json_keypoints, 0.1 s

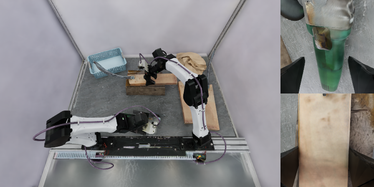R 421 -4 117, 0 71 -71, 100 0 0, 81. L 140 49 67, 38 -40 -83, -86 17 -47, 78. Camera -113 13 855, 49 3 -87, 1 -100 -3
{"right": {"points": [420.5, -89.0, 201.4, 370.6, -4.0, 116.4, 471.1, -4.0, 116.9]}, "left": {"points": [94.5, 97.2, 166.7, 97.7, 57.0, 43.5, 182.3, 40.7, 89.9]}}

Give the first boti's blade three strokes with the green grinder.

{"right": {"points": [421.1, -89.7, 192.6, 390.8, -7.4, 105.4, 450.5, -8.0, 104.6]}, "left": {"points": [96.9, 89.9, 150.6, 99.8, 47.4, 28.2, 184.6, 32.0, 74.7]}}
